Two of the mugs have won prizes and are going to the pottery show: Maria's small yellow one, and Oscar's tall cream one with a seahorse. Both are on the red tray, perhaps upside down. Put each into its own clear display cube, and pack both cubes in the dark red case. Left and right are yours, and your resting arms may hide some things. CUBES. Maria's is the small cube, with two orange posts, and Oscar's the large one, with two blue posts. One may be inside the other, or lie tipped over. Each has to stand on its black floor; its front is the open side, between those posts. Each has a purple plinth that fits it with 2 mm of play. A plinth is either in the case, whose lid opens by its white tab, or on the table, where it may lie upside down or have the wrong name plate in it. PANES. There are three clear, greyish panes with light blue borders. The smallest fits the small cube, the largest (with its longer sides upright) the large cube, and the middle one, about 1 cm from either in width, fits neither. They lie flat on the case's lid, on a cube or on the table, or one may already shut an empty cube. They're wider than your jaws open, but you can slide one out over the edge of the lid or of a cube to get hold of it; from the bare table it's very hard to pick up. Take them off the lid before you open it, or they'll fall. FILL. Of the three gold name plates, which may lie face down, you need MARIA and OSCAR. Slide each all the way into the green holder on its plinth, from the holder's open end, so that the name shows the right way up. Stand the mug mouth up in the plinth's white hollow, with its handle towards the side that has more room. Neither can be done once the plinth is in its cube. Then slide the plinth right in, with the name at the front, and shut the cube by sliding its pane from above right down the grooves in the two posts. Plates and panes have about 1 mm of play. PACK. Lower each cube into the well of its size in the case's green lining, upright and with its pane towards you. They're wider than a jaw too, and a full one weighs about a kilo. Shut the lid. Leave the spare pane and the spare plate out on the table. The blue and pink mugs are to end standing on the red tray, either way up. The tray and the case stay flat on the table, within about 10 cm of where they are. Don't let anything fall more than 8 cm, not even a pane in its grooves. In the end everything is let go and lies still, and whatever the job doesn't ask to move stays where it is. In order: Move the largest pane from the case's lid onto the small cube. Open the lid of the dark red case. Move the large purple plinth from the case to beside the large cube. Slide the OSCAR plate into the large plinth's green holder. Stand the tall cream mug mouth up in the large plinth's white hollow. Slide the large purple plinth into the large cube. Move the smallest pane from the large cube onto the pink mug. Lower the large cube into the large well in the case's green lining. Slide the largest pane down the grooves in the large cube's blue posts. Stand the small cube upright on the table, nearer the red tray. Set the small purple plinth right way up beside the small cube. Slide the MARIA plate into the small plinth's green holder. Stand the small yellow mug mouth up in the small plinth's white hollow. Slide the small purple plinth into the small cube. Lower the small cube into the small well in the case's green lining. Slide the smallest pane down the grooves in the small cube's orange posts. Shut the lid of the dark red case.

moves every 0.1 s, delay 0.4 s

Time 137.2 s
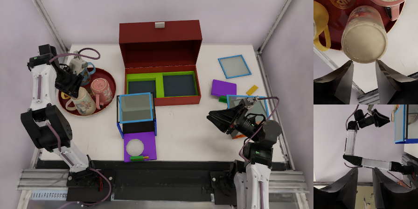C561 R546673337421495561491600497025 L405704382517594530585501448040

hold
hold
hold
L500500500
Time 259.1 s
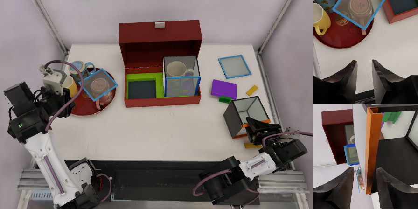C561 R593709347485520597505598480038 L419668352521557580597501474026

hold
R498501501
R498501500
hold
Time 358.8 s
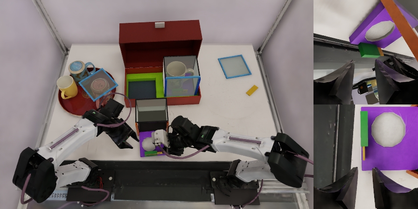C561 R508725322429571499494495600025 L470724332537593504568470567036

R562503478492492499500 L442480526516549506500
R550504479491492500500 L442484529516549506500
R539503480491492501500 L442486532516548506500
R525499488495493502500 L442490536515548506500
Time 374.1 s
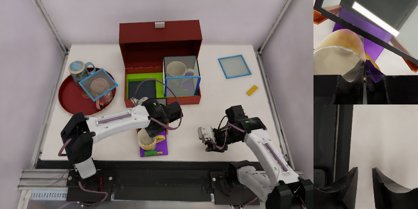C561 R549722323430572497493497600025 L493718341482593534583495556005

L510499497499501497496
L508500497499501497496
L506502497
L503503498
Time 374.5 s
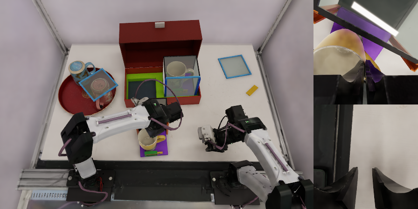C561 R549722323430572497493497600025 L493718341483593534583495556005

L501504500499500500496
L501502499
L503500498
L503500498
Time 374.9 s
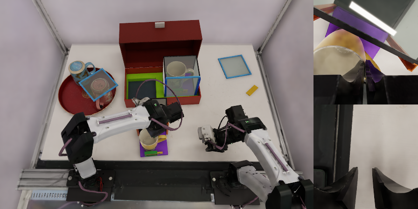C561 R549722323430572497493497600025 L494719341485593535583493555005

L503500498
L503500498
L503500498
L503500498
L503500499
L502500499
hold
L502500499
L502500500
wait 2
L502500499
L502499499
hold
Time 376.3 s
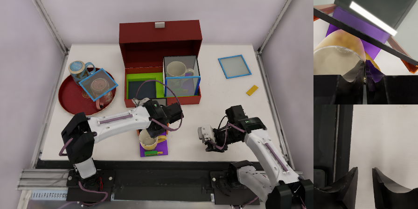C561 R549722323430572497493497600025 L494719341484593534583494555005

L501500500499500499524
L501500500499500499524
L501499499500501499521
L501498500
L499497501
L498497502
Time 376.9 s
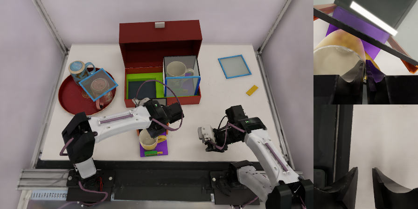C561 R549722323430572497493497600025 L495720341484593534583494555016

L498497501
L498497501
L498498501
L498498501
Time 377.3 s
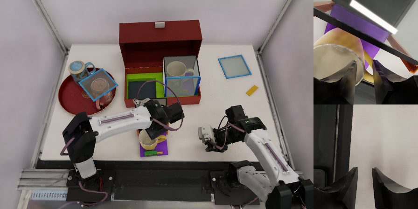C561 R549722323430572497493497600025 L495720340485593533583494555028

L498498501
L498498501
L498498501
L498499501
hold
L498501500
L499502500
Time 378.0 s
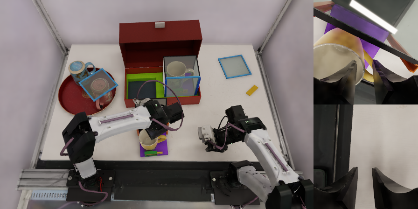C561 R549722324430572497493497600025 L495719341485593533583493555028

L499502499
L499502499
L499502499
hold
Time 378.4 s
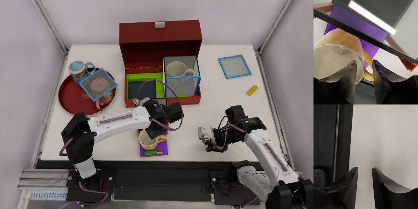C561 R549722324430572497493497600025 L495719341485593534583493555028

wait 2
R496503504504502499475 L499491495
R492507508509505498475 L498482491499499501500
R484507507512507498483 L497472487
R478510506512509499500 L499462485
R474509506511512500500 L502452487502498497500
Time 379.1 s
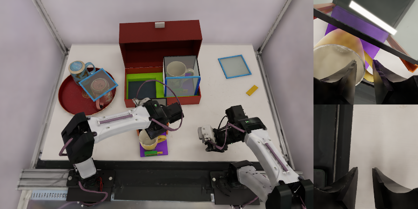C561 R549721324430572498494497600017 L495719341485593534583493555028

R472508508511514501500 L502447489504498496500
R471507509511516503500 L481453504510492492500
R470506510511517504500 L461461518515486488500
R468505512513519505500 L439468526518483487500
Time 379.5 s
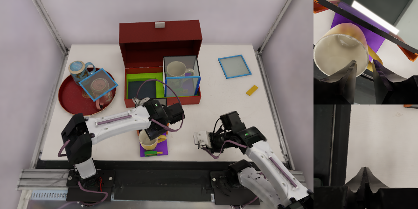C561 R544722322430571506493485599000 L495714338484593534584495554028

R466503512514519505500 L432471530520483486500
R461501512516519507500 L436472532520483486500
R458500512517520509500 L441474532520485487500
R451495509519520511500 L446475531519487486500
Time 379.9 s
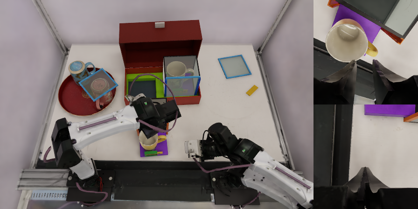C561 R534725318430570515495475597000 L486700338491590543579480558028

R444489506520520514500 L450475531519489486500
R443488503521519515500 L452475532521490485500
R443486502521518516500 L455475534522490484500
R441482502521517518500 L460480535523492484500
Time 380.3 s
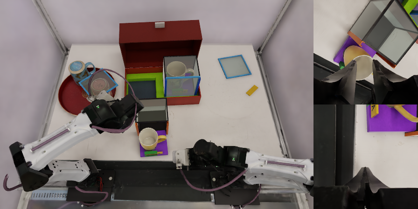C561 R524728315432569524498465594000 L466693345494582556564460566028

R438477500521516520500 L465483537524493485500
R436480496521514519500 L469486541528494485500
R437484493521512517500 L469485544532494484500
R453495502515509514500 L465491547535491482500
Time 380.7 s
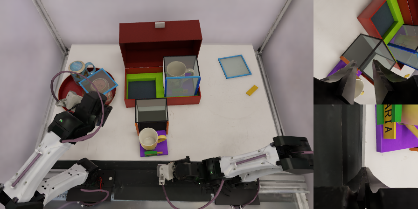C561 R513736311438567540500449586000 L445687352491570571543438566028

R471505512509507512500 L460492548538489480500
R487501523506506509500 L464495544535489482500
R493496529505506507500 L468495540532490483500
R497492523505505505500 L478493531525494488500
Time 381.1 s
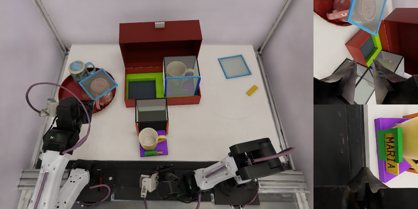C561 R496738307437556554507434575000 L428690360483555582521421558028

R499493513504503504500 L483495525518496491500
R500496504503501503500 L491487517514498495500
R500497502502501503500 L498481513513501497500
R500497502502501504500 L503477511512503499500
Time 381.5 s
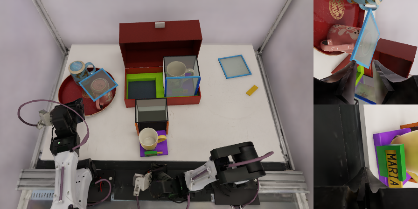C561 R491741311438551559512431572000 L413701368473542587497410543028

R500497502502501504500 L503479509510503499500
R501498502502502503500 L503483507508503499500
R501498502502502502500 L504486507507504499500
R501498502 L503488506506503500500
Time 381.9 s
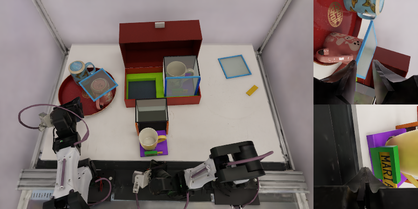C561 R491740313438550560513430571000 L409704372470539587489408537028

R502498503 L502491504504502500500
R502499502 L501495502
R502500501 L501497501
hold
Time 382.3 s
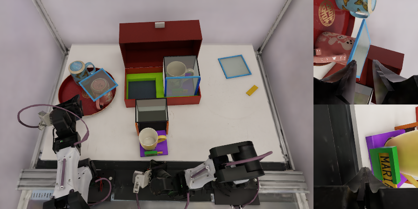C561 R490740313437548561515430570000 L409701373472534590489406532028

hold
hold
hold
R498500503499499500500
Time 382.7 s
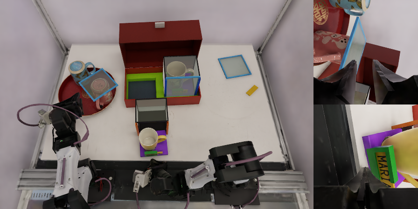C561 R491739314437546563517429569000 L410699374473531591490405530028

R496498507499498501500
R496499514
R495499518499497501500
R495499521498497501500
R494499519498497501500
R494499520498497501500
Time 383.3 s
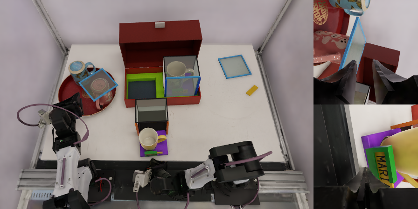C561 R491739315437546563516429568000 L410699374473531591490405530028

R494498522
R492497522499497502500
R490495523500497502500
R488493522500497503500
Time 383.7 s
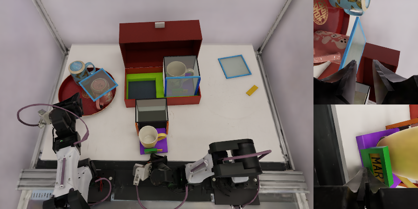C561 R491739321438547563516429569000 L410699374473531591490405530028

R486491523500497504500
R486490524500498504500
R485489524500498505500
R485488525500498505500
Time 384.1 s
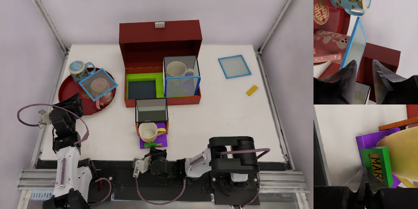C561 R490739328438547563516429569000 L410700374473532591490405530028

R484486525500498505500
R483486526501498505500
R483486525501497505500
R483487518501497505500
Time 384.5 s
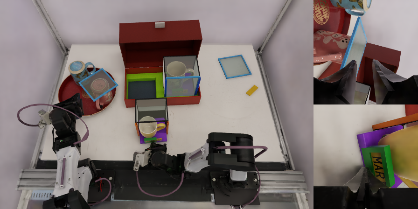C561 R491740334439548563515429569000 L410700374473532591489405530028

R484487517501497506500
R484486516501497506500
R484486517500498506500
R484485515500498506500
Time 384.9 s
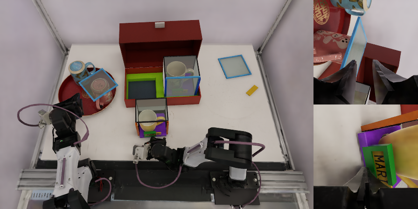C561 R491740341440549563515429569000 L410700374473532591489405530028

R486487512500498506500
R489490509500498505500
R491492509500498504500
R493493510500499503500
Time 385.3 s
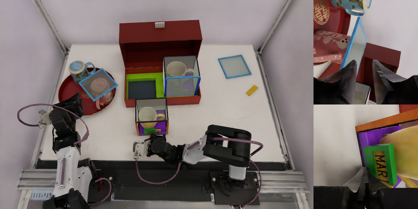C561 R490740344439549563515429569000 L410700374473532591489405530028

R493493509500499504500
R492493508500499504500
R492492507500499504500
R491492506500499504500
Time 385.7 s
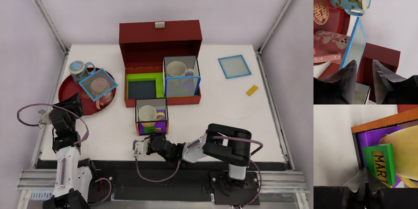C561 R490740346439549563514429569000 L410700374473532591490405530028

R491492506500499504500
R492492506500499504500
R492492506500499504500
R492492505501499504500
R493493504501500503500
R494494502
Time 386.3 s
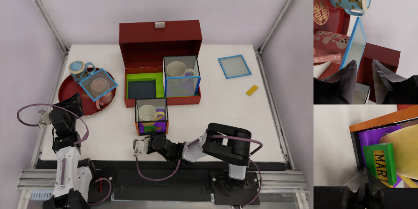C561 R490740346439549563514429569000 L410700374473532591490405530028

R496494501
R498495500
R499497500
R499497500
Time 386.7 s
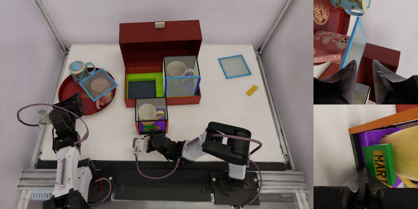C561 R489740347438548562515430570000 L410700374473532591490405530028

R499497500
R500498500
hold
hold
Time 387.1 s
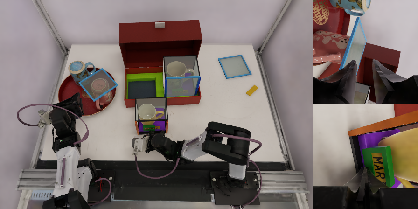C561 R489739348437547562515430569000 L410700374473532591490405530028

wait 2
R506499493500502499500
R513500485499503497500
R516497479500504496500
R520497473500505494500
R527483472508508489500
R534471475517513484500
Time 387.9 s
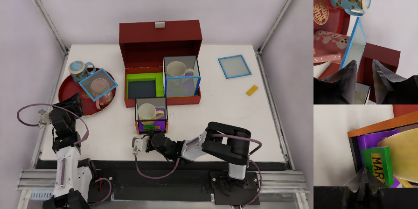C561 R489738348438547563516429569000 L410700374473532591490405530028

R540460484526519479500
R543453494533524477500
R537463508534530477500
R531471515533534478500
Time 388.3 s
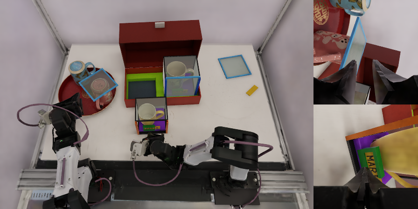C561 R488730341439541568520425563000 L410700374473532591490405530028

R526484522529536479500
R524492523525535480500
R521495519519528484500
R518495515513521487500
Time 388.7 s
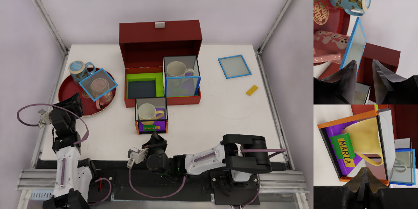C561 R494716338458524587521409535000 L410700374473532591490405530028

R510496508508511489500
R502498505505505488500
R499501503502501490500
R499504502501500490500
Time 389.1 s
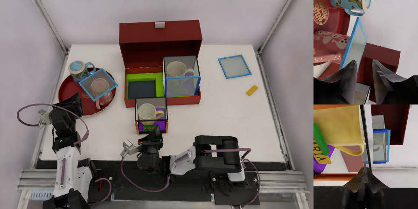C561 R497714344489505599512401507000 L410700374473532591490405530028

R500505501500499492500
R500506501500499492500
R500508501499499492500
R500509501499499492500
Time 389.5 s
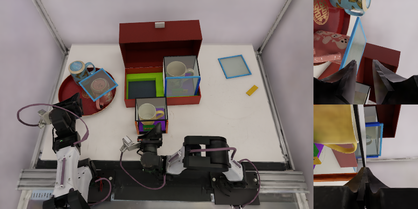C561 R498712346496500600508400500000 L410700374473532591490405530028

R499509501499499492500
R499508501499499494500
R499507501500499495500
R499504501
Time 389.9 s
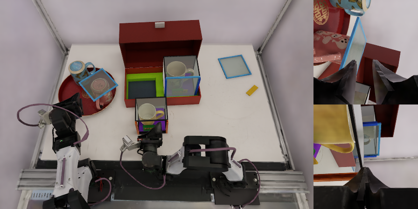C561 R499711346497499600506400499000 L410700374473532591490405530028

hold
hold
R500496500
R500497500
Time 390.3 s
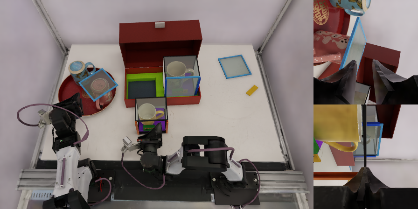C561 R499714346497500600500400500000 L410700374473532591490405530028

R501498500
hold
hold
hold
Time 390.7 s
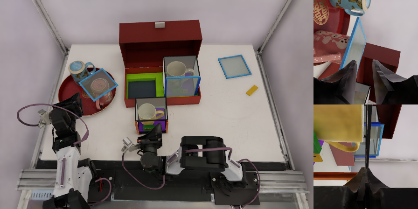C561 R499714346497500600500400500000 L410700374473532591490405530028

hold
hold
R501500500499500500538
R501500500499500500538
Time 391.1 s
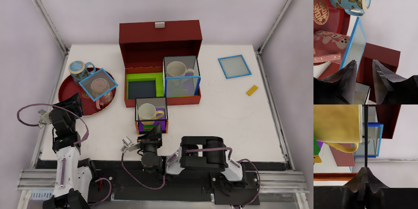C561 R498713346497500600501400500000 L410700374473532591490405530028

R501499500499500500532
R501497500
R501496500
R500497500
hold
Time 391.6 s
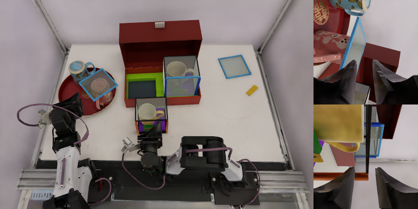C561 R499714346496500600500400500037 L410700374473532591490405530028

R498500500500499500500
R495500509500497500500
R492500517500495501500
R493500516501496501500
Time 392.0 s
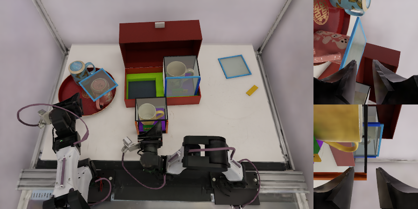C561 R499713346496500600501400500038 L410700374473532591490405530028

R494499516501497500500
R494499514
R494501510
R494501512
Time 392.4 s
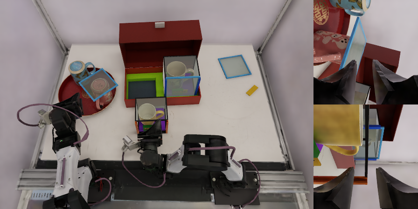C561 R498713349495501600501400501038 L410700374473532591490405530028

R493501511
R493501510
R493502508
R493501507
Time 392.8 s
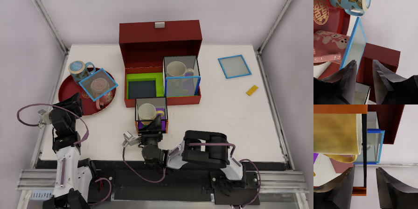C561 R499713353494501600501400501038 L410700374473532591490405530028

R494501507501501500500
R496501509
R497500510501503501500
R496501507
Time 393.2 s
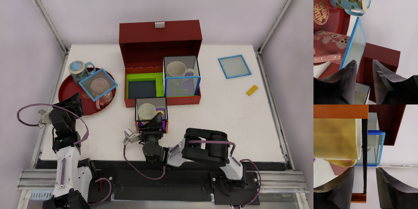C561 R499713356493501600501400501038 L410700374473532591490405530028

R494502504
R493503502
R493503501
R493503501
